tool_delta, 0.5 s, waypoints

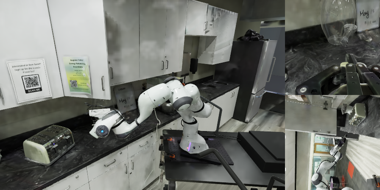R -302 566 1040, -25 30 92, 97 2 26, 0. Camera 883, 0 33 94, 100 0 0

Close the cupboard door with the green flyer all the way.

R663506459483504504500
